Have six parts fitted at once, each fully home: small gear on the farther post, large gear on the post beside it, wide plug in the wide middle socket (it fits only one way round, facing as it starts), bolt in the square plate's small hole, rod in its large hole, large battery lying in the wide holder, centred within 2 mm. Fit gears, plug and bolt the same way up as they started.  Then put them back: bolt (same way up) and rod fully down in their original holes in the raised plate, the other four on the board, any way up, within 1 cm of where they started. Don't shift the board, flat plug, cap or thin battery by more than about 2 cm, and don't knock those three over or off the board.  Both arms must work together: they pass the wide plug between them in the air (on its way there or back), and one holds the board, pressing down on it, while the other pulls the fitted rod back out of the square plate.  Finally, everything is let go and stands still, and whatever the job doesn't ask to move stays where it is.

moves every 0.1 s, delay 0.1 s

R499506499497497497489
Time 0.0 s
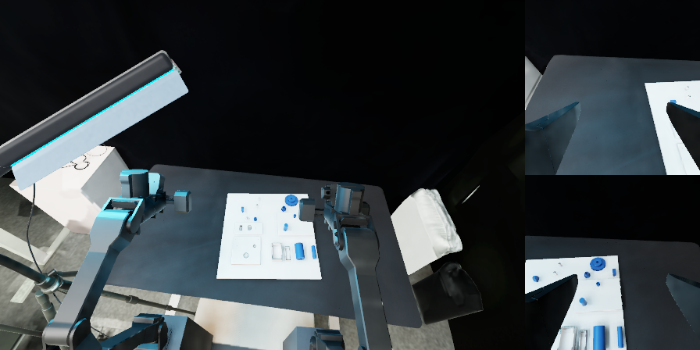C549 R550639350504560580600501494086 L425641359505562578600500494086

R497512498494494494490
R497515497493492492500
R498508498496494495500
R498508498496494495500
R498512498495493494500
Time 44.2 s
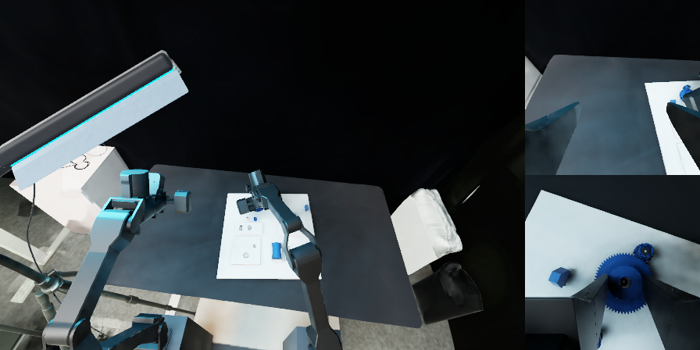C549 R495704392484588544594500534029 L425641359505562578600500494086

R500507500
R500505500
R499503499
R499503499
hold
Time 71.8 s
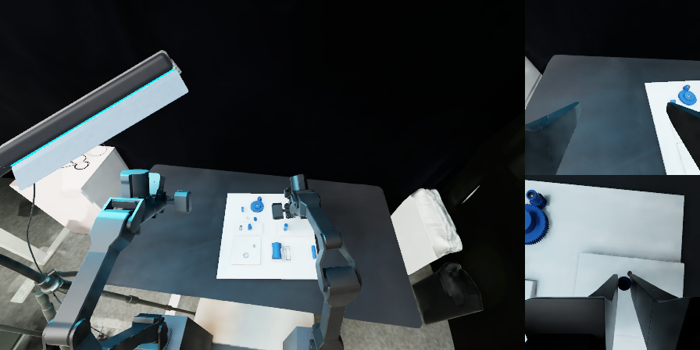C549 R532694374496591540599500511009 L426641359505562578600500494086

R489493491498497500492
R489493492499497500492
R489494491499497500492
R490494492499497500492
R490494492498497499492
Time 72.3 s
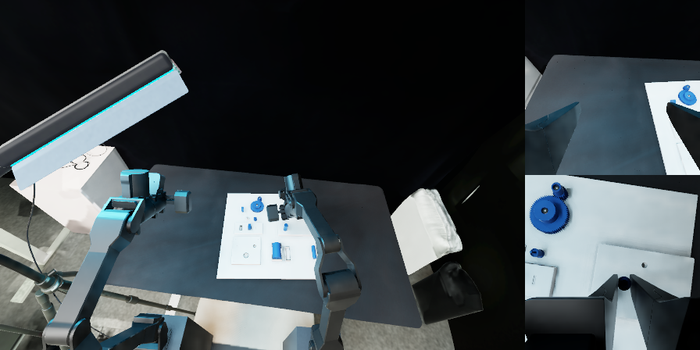C549 R526691370494592538599500516009 L426641359505562578600500494086

R490496492498497499492
R489497491499497500492
R489498491499497500492
R488499490498496500492
R488499491498496499492
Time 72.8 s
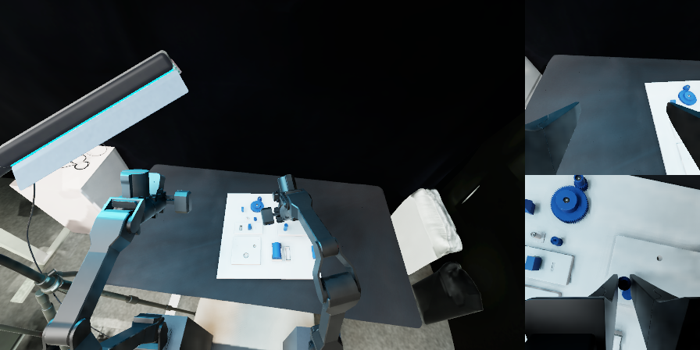C549 R520689366492593535598500522009 L426641359505562578600500494086

R488498491499496499492
R489497491499496500492
R489498491499497500492
R488500491498497500492
R488502490498496499492
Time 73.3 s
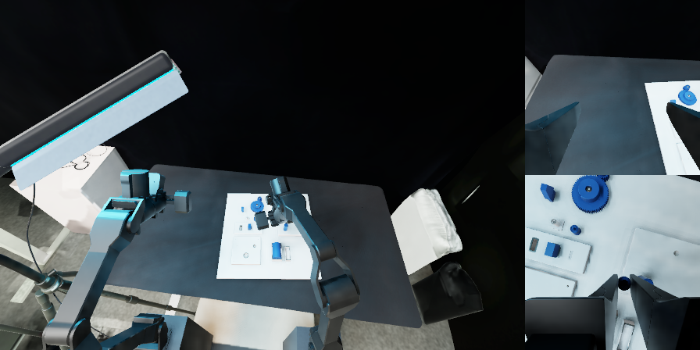C549 R514688362490594532596500528009 L426641359505562578600500494086

R488502490499496499492
R489502490499496499492
R489502491498496500492
R488501492499496500492
R489502490499496499492
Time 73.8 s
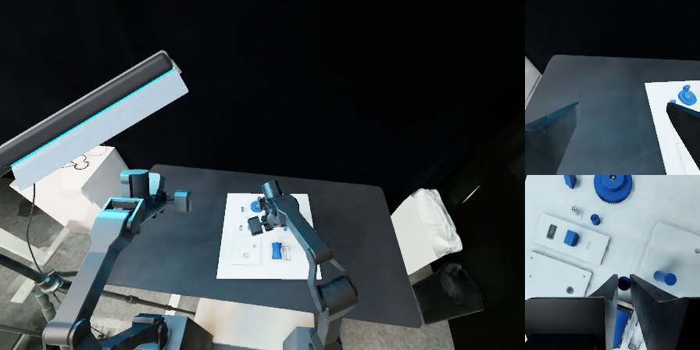C549 R508689357489595529594500535009 L426641359505562578600500494086

R489503490498496499492
R489504491498496500492
R489505492499497500492
R489506492499497499492
R489506492498496499492
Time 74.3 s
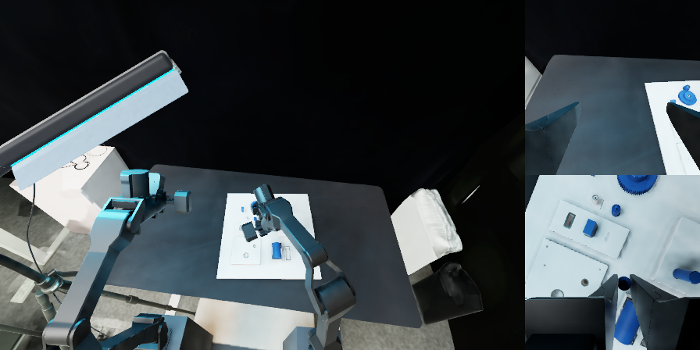C549 R502691353488596527591500541009 L426641359505562578600500494086

R490506492498496499492
R490506492499497499492
R491506492499497499492
R492506493499497500492
R493504495499498500492
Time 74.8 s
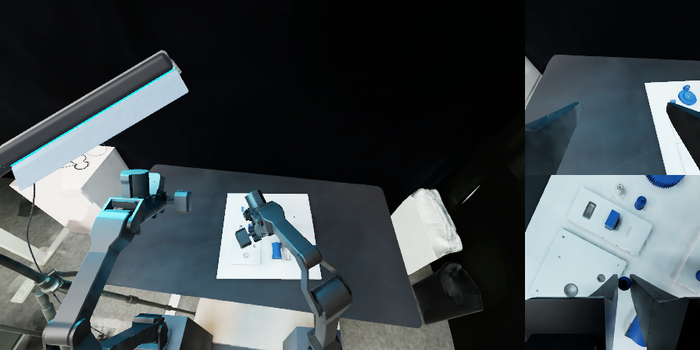C549 R497694349488596524589500547009 L426641359505562578600500494086

R496504497
R496503498499499500492
R497505497
R497506497499499499492
R497506497
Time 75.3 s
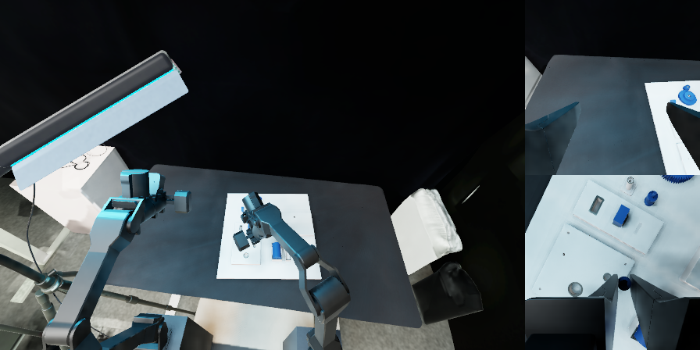C549 R495696348487597522588500548009 L426641359505562578600500494086

R497506497499498499492
R498505498
R499505498
R498504498
R498504498
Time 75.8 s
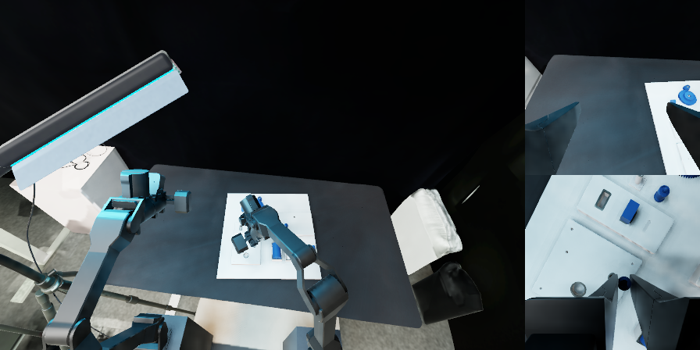C549 R494698347488597521587500550009 L426641359505562578600500494086

R497504497499499500492
R498505498
R498504498499499500492
R498504498
R498504498499499499492
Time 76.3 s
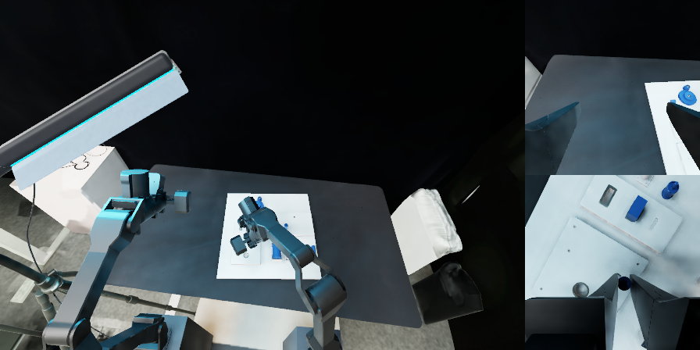C549 R493700346488597521586500551009 L426641359505562578600500494086

R498505498
R498504498
R500502499
hold
hold
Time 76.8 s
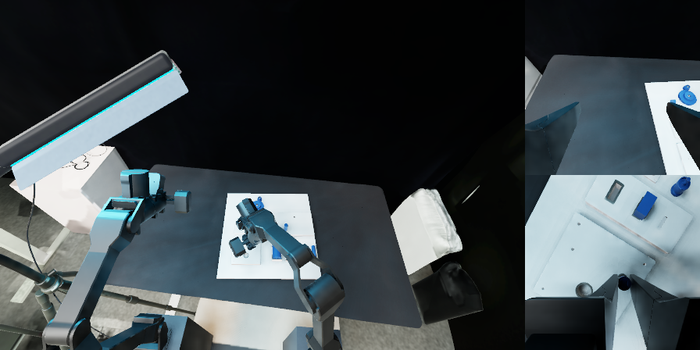C549 R492701345488597520586500552009 L426641359505562578600500494086

hold
R501502500
R500504499
R501504499
R500503500
R500503501
R499503501501499500492
R499502501502499501492
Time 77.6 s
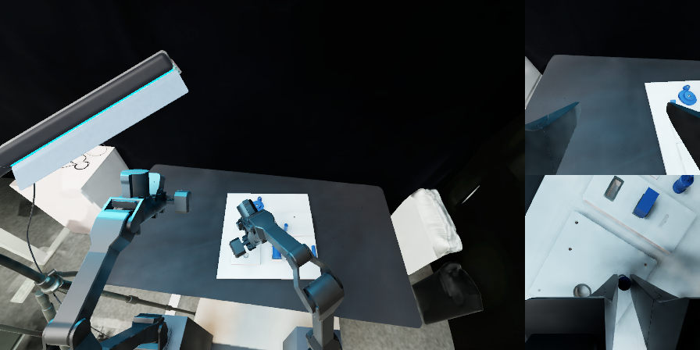C549 R492703345488597520586500551009 L426641359505562578600500494086

R500501499506500504492
R501501498510500507492
R501503499510500506492
R501504499507500504492
R501504499505500503492
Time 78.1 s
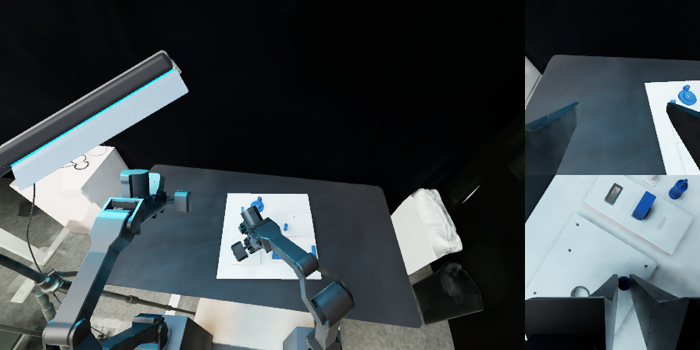C549 R492704345480593532586500552009 L426641359505562578600500494086

R501504499504500503492
R500502499503500502492
hold
hold
hold
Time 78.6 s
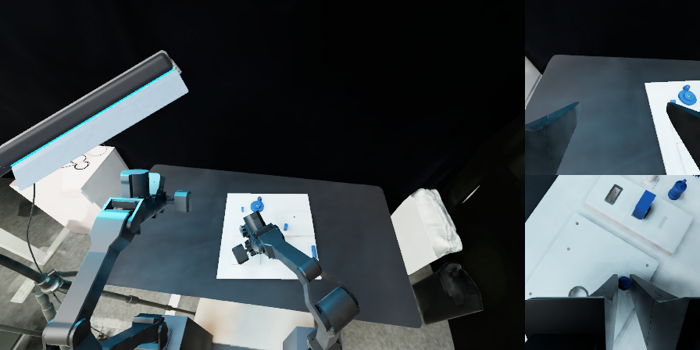C549 R493705345478590536586500552009 L426641359505562578600500494086

hold
R500500500501500500526
R500500500501500500526
R500500500500500500522
hold
hold
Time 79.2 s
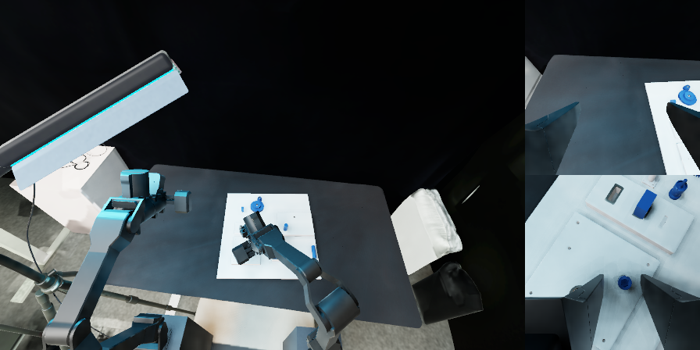C549 R493705345478590537586500552033 L426641359505562578600500494086

hold
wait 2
R500494500
R500488500
R500486500
R503488501
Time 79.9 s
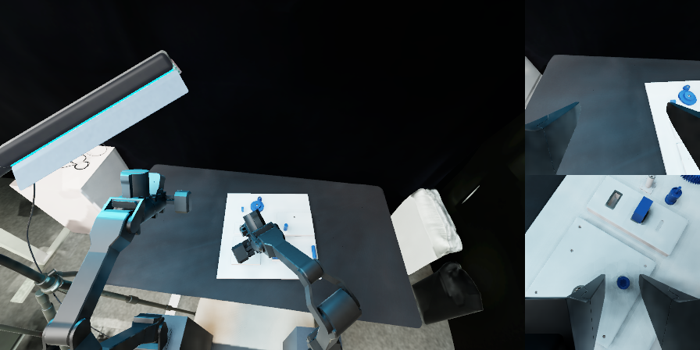C549 R492702345478590537586500552033 L426641359505562578600500494086

R506488503500502500500
R507487504
R506490503500502500500
R507493504500502500500
R510493506500503500500
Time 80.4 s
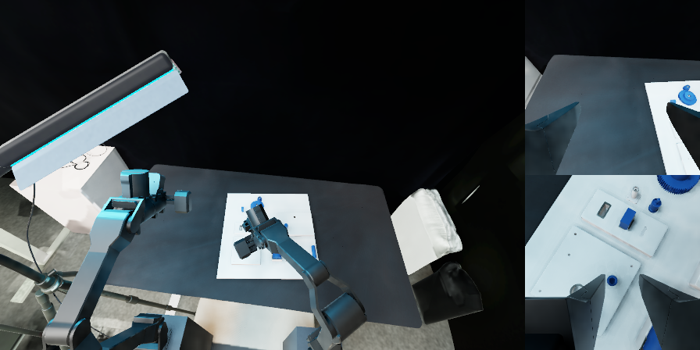C549 R496697346479590538587500549033 L426641359505562578600500494086

R512493508500504500500
R512493507500504500500
R512494506500504500500
R512494506500504500500
R509494506500503501500
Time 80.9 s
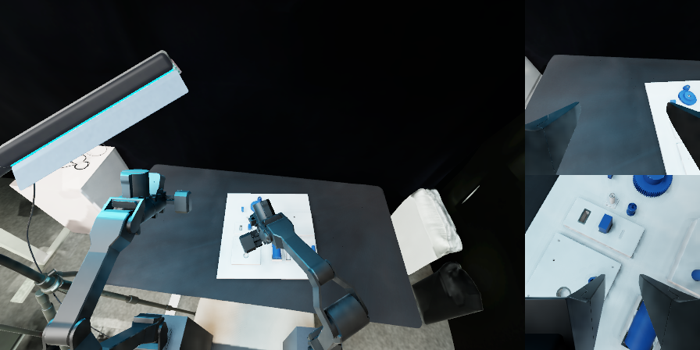C549 R502693350482590539590500543033 L426641359505562578600500494086

R509496505500503500500
R511497507500503500500
R513497507500504500500
R513497508501504500500
R512498507500504500500
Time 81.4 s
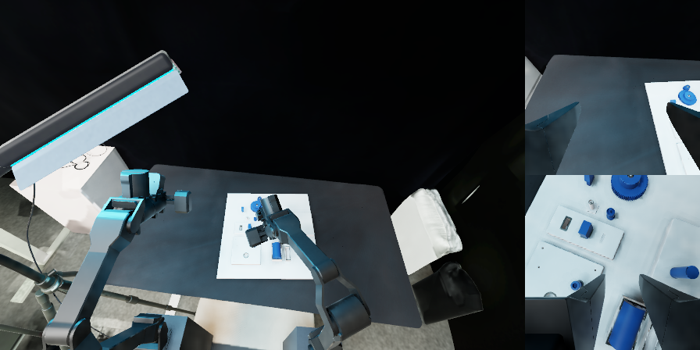C549 R508692353484590540593500537033 L426641359505562578600500494086

R512497508500504500500
R511498507500504500500
R512499506500504500500
R512501507500504500500
R512501508500504500500
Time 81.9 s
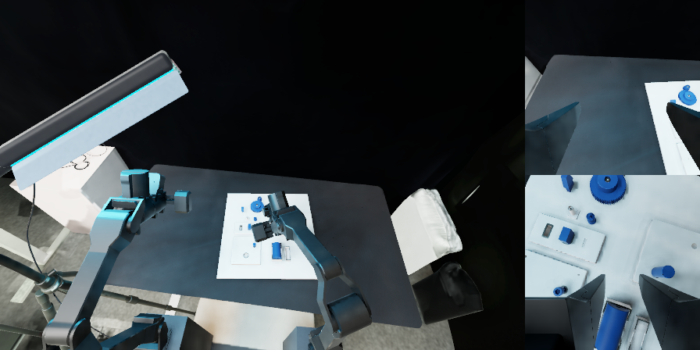C549 R513691356487590541595500531033 L426641359505562578600500494086

R513501508500504500500
R513500508500504500500
R513500508500504500500
R512500507500503500500
R510504505500503500500
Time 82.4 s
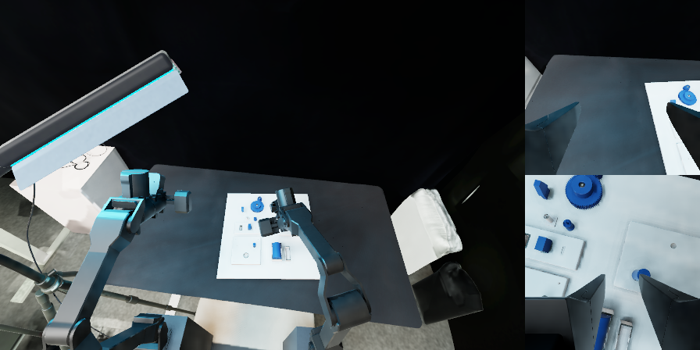C549 R520692360490590542597500524033 L426641359505562578600500494086

R507506504
R506508503500502500500
R506508503
R506507503500502500500
R505506502
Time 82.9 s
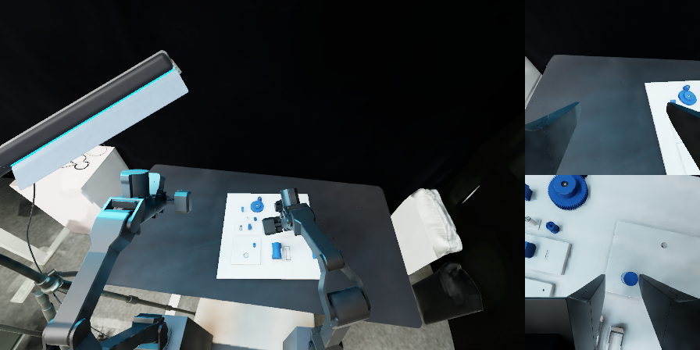C549 R523695362491590543598500520033 L426641359505562578600500494086

R504505502
R503506502500501500500
R504505502
R503503501
R501503500
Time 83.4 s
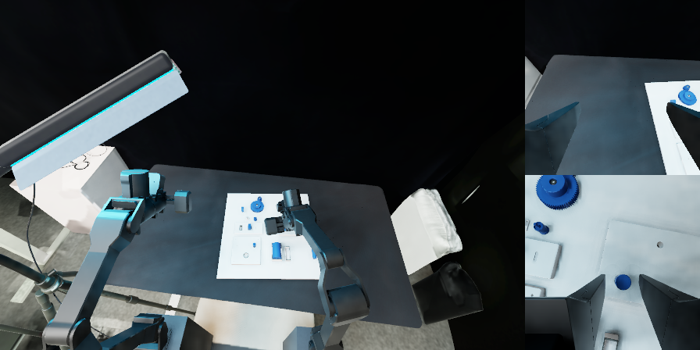C549 R525697363492590543598500519033 L426641359505562578600500494086

R501505500
R500506500
R500505500
R499505499
R500505500
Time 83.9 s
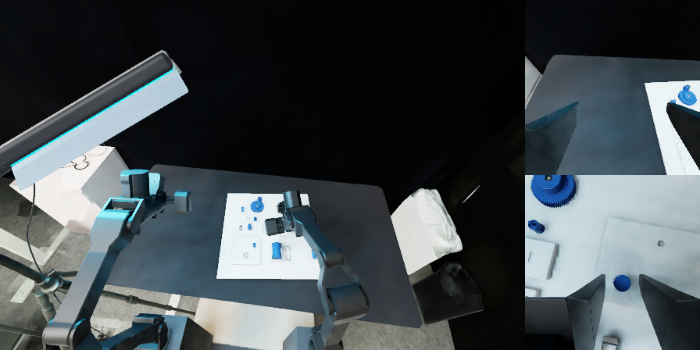C549 R525699363492590543598500519033 L426641359505562578600500494086

R500506500
R501506500
R500505499
R499504499
R501503500
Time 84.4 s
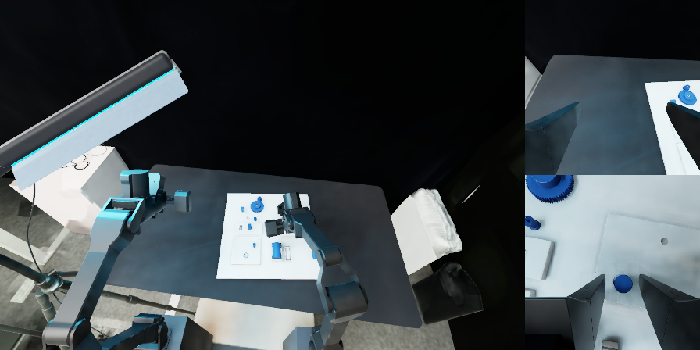C549 R525701363492590543598500519033 L426641359505562578600500494086

hold
hold
hold
R499500500500500500467
R500500500499501500467
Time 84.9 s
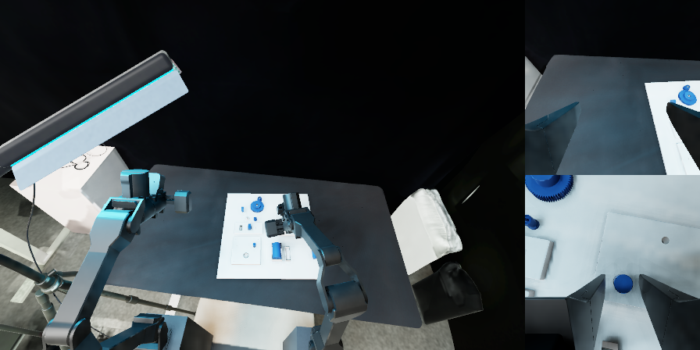C549 R525701363492590543598500519019 L426641359505562578600500494086

R500500500499500500482
R501500500500500500488
R500500500500500500488
R500500499500500500488
R500494500
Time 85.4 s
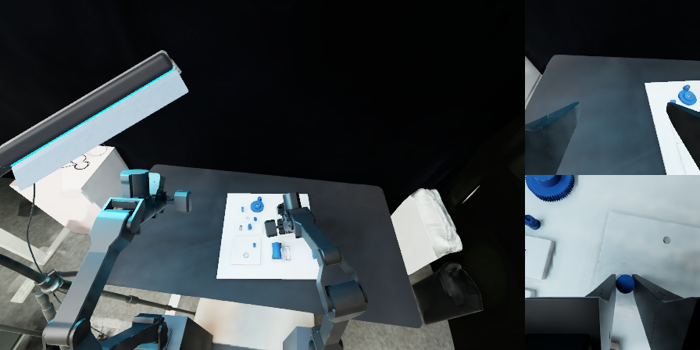C549 R525701363491590543598501519013 L426641359505562578600500494086

R500488500
R500484500
R500489500
R497492498500499500490
R494491495499498500490
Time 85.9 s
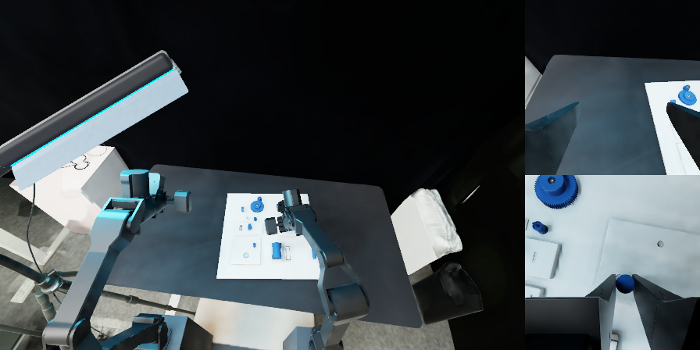C549 R525697362491590542598500519013 L426641359505562578600500494086

R492487494498498499490
R493489495498498499490
R491491494499497500490
R489494492499497500490
R488494492498496500490
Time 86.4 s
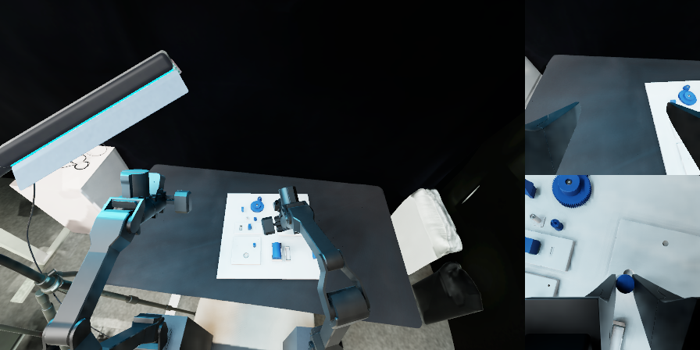C549 R521692360491591540597500523013 L426641359505562578600500494086

R488494492498496500490
R488494492499496500490
R488494492499496500490
R489495492499496499490
R489496493499497499490
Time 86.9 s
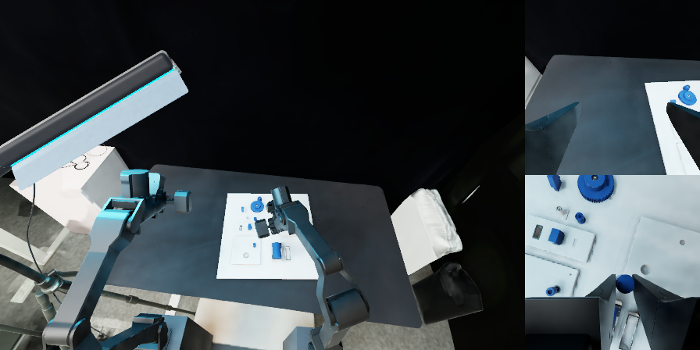C549 R515689356488592536595500530013 L426641359505562578600500494086

R489498492498496499490
R487497492498496500490
R488498491499496500490
R488498491499496500490
R488499491498496499490
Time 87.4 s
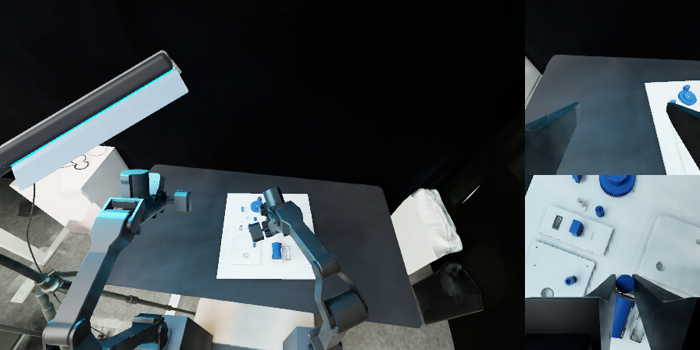C549 R509688352487593534593500536013 L426641359505562578600500494086

R487498492498496499490
R492498495
R492500495500497500490
R490501493499496500490
R488502491498496499490
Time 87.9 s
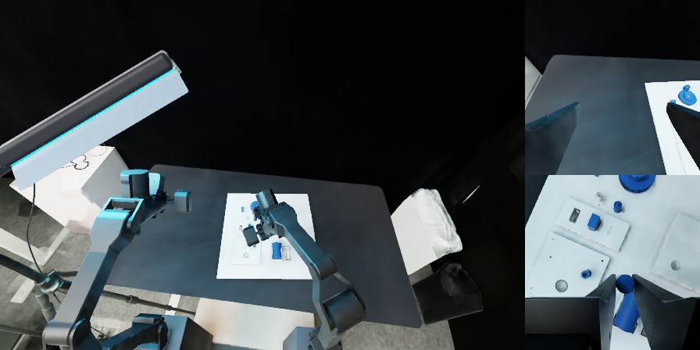C549 R504688349486594531591500542013 L426641359505562578600500494086

R487501492499496499490
R487501492499496500490
R487502492499495500490
R487502491498495499490
R492502494499497499490
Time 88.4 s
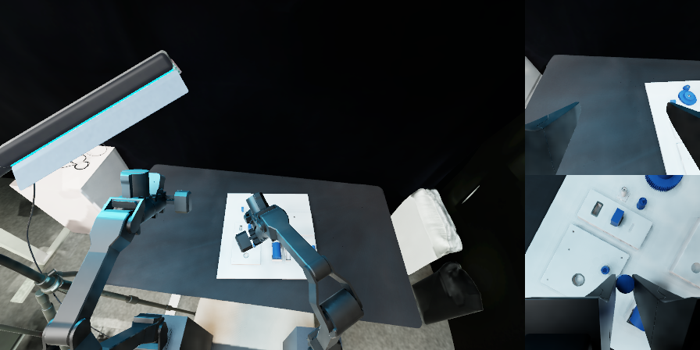C549 R497689345485595527587500549013 L426641359505562578600500494086

R492502495499498500490
R491504493499497500490
R489505492499496499490
R489506492498496499490
R490505493498496499490
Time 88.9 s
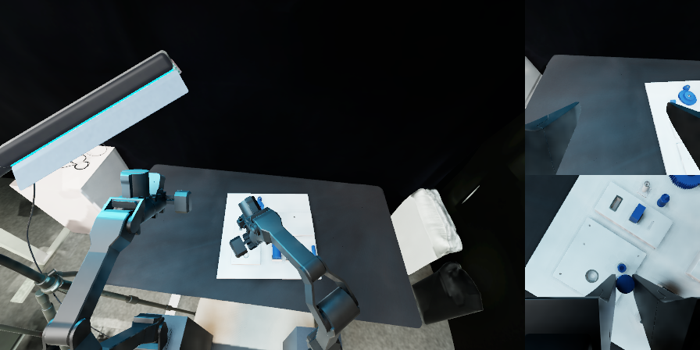C549 R492691342485596524584500554013 L426641359505562578600500494086

R491504493499497499490
R491503494499497500490
R493503495499497500490
R494503496
R494503496500498499490
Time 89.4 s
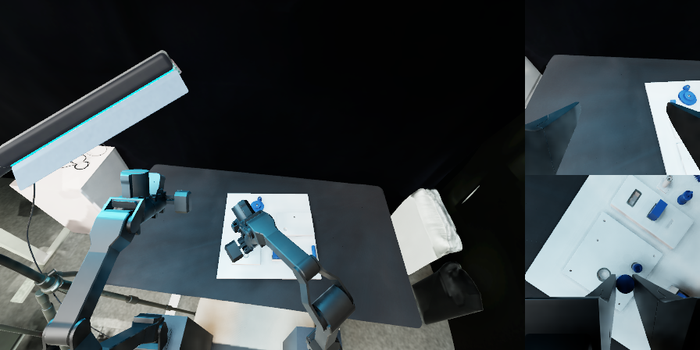C549 R489693339484596522582500557013 L426641359505562578600500494086

R495504496
R496505497499499500490
R497505498
R497503498499499500490
R497503498
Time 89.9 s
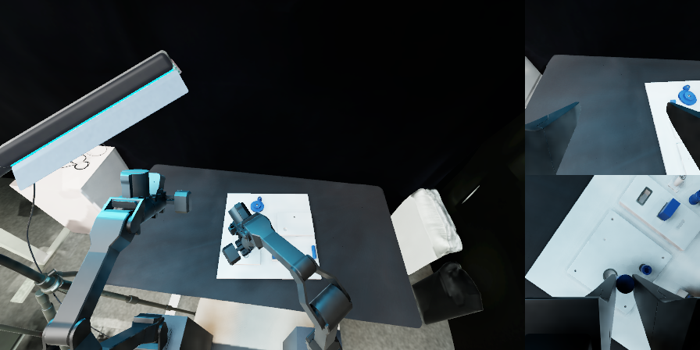C549 R487695338485596521581500559013 L426641359505562578600500494086

R497503498500499499490
R498503498500499500490
R497504498
R497503498499499500490
R497503498
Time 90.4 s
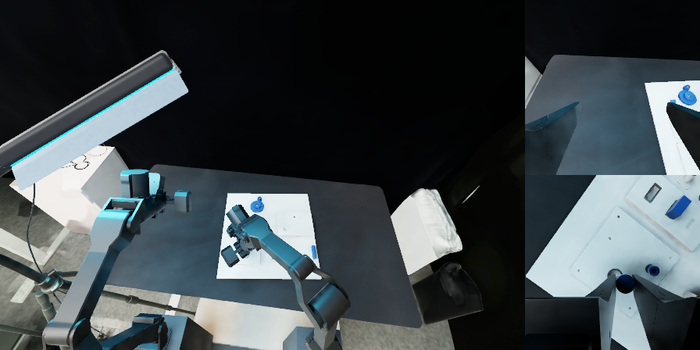C549 R485697337485597520580500560013 L426641359505562578600500494086

R497503498
R497503499500499500490
R497503498
R499503498
hold
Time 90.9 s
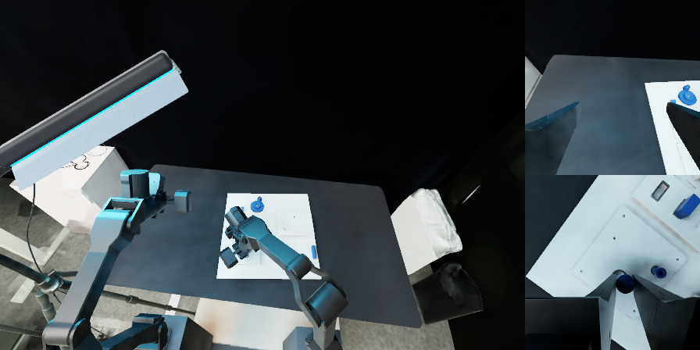C549 R484698336485597520579500562013 L426641359505562578600500494086

hold
hold
R500502500
R499504500
R499503500
R500502500
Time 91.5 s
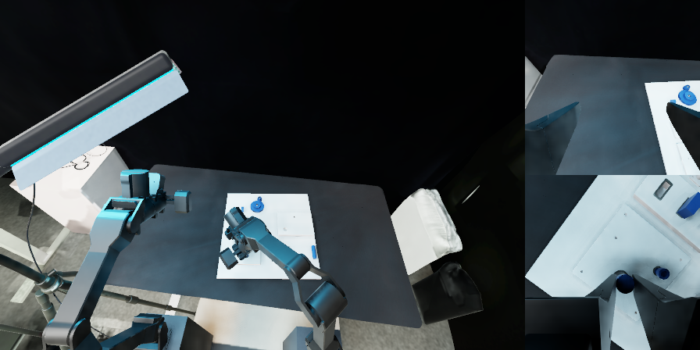C549 R484699336485597520579500562013 L426641359505562578600500494086

R500503501
R499502501
R499502501501499501490
R500501499505500504490
R502501498508500507490
